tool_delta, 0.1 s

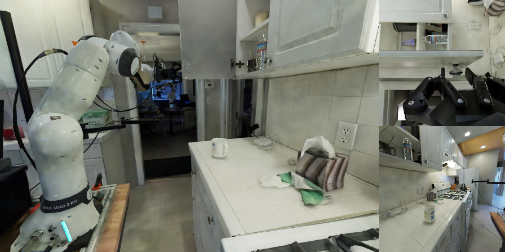R -13 -119 1035, 96 0 -27, 0 100 -1, 50. Camera 382, -1 22 98, 100 4 0

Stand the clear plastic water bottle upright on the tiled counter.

R512500460500499496499
